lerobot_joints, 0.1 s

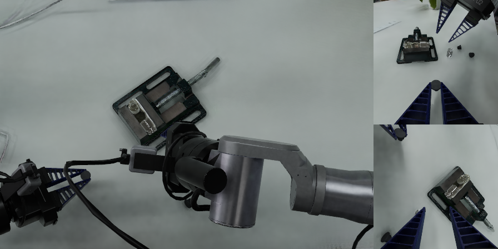R joints -60 -33 68 -102 -39 59 -92, 399 56 81, 35 46 -82, 94 -14 32, 45. L joints -30 70 -71 -77 9 -45 48, 354 208 68, 39 -84 -37, -90 -44 5, 18. Camera 189 20 1012, 26 -1 -96, -5 -100 0
{"right_j1.pos": -60.3, "right_j2.pos": -33.4, "right_j3.pos": 67.6, "right_j4.pos": -101.8, "right_j5.pos": -39.0, "right_j6.pos": 59.2, "right_j7.pos": -92.3, "right_grip.pos": 43, "left_j1.pos": -30.5, "left_j2.pos": 70.3, "left_j3.pos": -70.8, "left_j4.pos": -76.8, "left_j5.pos": 8.6, "left_j6.pos": -44.7, "left_j7.pos": 48.2, "left_grip.pos": 18}

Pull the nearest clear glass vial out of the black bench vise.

{"right_j1.pos": -67.1, "right_j2.pos": -30.2, "right_j3.pos": 69.8, "right_j4.pos": -95.4, "right_j5.pos": -45.4, "right_j6.pos": 61.6, "right_j7.pos": -101.5, "right_grip.pos": 44, "left_j1.pos": -30.5, "left_j2.pos": 70.3, "left_j3.pos": -70.8, "left_j4.pos": -76.8, "left_j5.pos": 8.6, "left_j6.pos": -44.7, "left_j7.pos": 48.2, "left_grip.pos": 11}
